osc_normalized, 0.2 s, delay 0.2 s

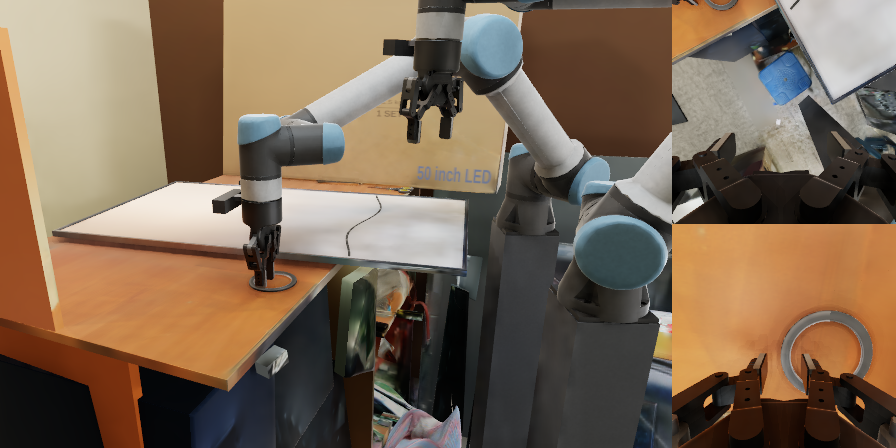R 634 207 37, 1 1 -100, -20 -98 -1, 32. L 333 230 307, 3 0 -100, -68 -73 -2, 85. Camera 453 1097 430, 5 -95 -31, -100 -5 0

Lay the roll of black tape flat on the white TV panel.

[0.006, -0.009, -0.035, 0.000, 0.000, 0.000, 0.25, 0.000, 0.000, 0.000, 0.000, 0.000, 0.000, -1.00]
